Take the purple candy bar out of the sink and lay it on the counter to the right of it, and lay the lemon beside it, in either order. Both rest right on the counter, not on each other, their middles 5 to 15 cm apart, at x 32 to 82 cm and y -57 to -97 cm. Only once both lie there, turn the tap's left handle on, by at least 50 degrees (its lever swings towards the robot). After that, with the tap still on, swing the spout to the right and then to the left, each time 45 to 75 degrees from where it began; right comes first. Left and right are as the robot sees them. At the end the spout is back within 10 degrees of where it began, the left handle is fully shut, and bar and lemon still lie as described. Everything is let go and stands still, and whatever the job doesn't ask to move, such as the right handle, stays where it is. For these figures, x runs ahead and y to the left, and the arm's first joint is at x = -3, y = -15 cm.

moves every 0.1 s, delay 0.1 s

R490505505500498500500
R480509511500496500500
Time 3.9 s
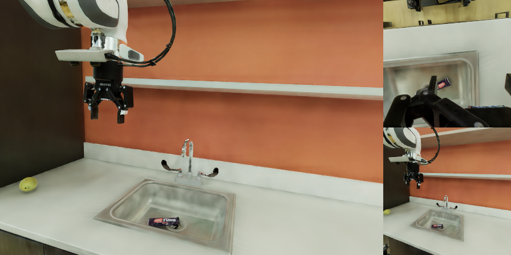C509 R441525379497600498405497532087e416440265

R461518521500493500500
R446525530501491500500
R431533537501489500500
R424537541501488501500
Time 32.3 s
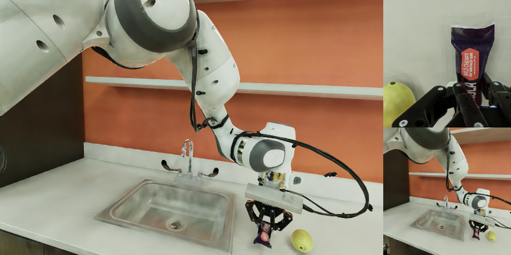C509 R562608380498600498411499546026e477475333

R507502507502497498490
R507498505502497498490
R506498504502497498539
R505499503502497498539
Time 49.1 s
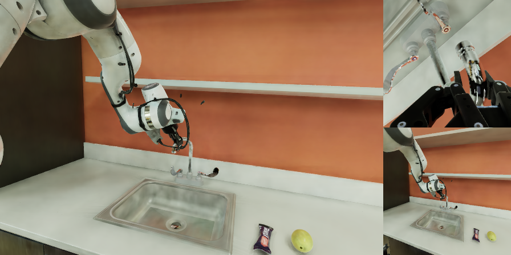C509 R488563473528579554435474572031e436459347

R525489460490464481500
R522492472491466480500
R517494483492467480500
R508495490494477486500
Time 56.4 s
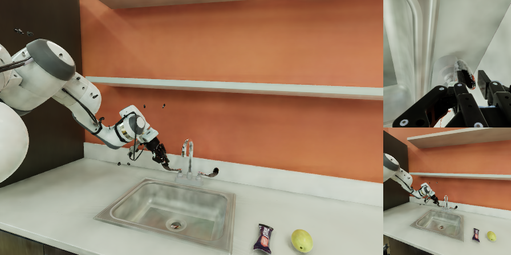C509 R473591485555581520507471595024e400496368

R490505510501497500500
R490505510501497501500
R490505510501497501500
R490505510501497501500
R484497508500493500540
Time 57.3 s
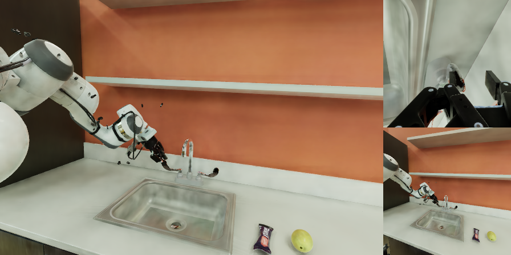C509 R468588488555580524498472596052e397494366

R461463457495493500535
R459464446496496501526
R457466440496496502518
R463474444496497502509
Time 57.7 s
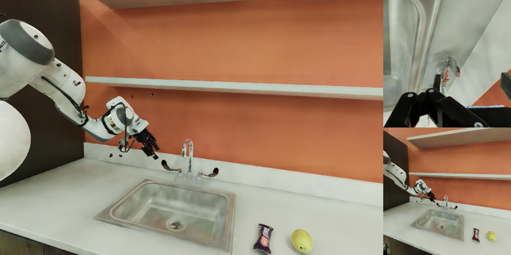C509 R458577482556579526494473596087e389485360

R470482449496498503500
R481492461497498503500
R490498471497498502500
R495501479498498502500
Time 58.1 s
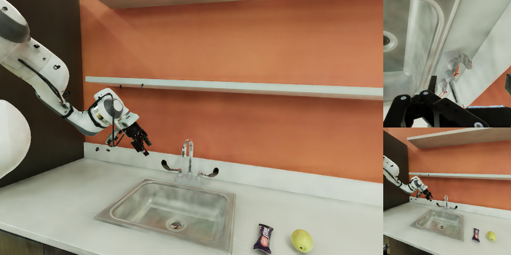C509 R452572473555580525494474596087e383477353

R496501484
R495500486
R494499488
R493499489
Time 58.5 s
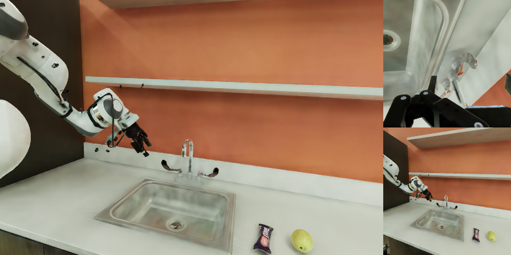C509 R453572471555580525493475597087e383475352

R494500491
R495501495
R498501498
hold
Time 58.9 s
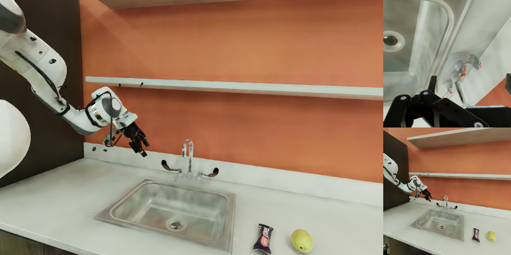C509 R451572468553581525492476597087e384473350

R502501502
R502501503
R502501503
R502501503
R502501503
R502501503
R502501503
R502501503
R501500503
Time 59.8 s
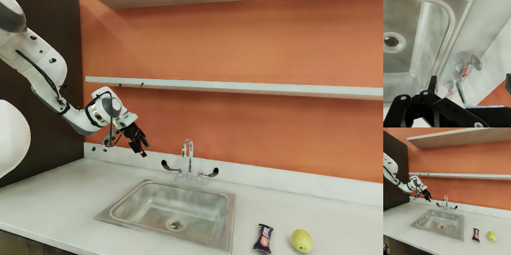C509 R451572468553581525492476597087e384472350

R501500503
R500500502
hold
hold
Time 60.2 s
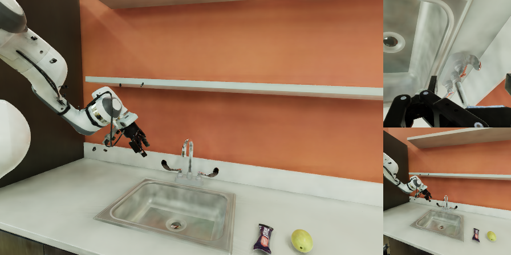C509 R451572469553581525492476597087e384472350

hold
hold
hold
hold
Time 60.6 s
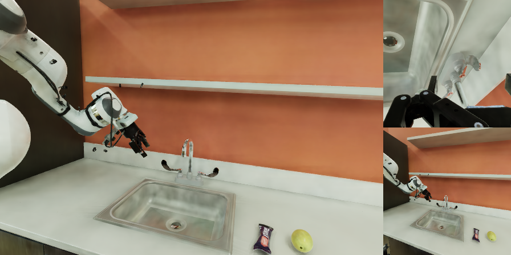C509 R451572469553581525492476597087e384473350

hold
hold
hold
hold
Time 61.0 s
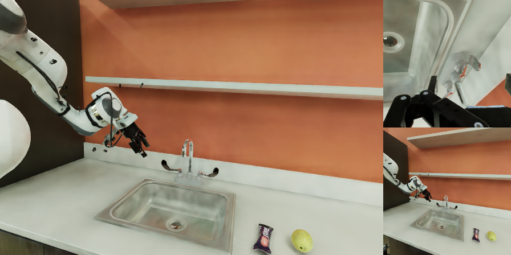C509 R451572469553581525492476597087e384473350

hold
hold
hold
hold
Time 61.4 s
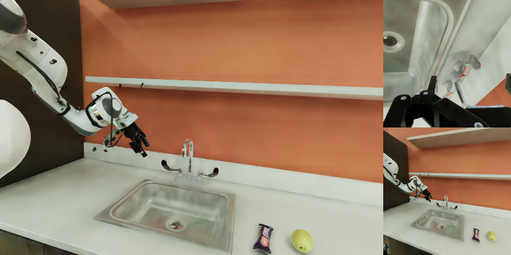C509 R451572469553581525492475597087e384473350

hold
hold
hold
hold
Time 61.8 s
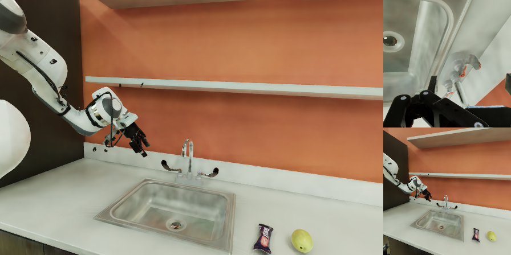C509 R451572469553581525492475597087e384473350

done
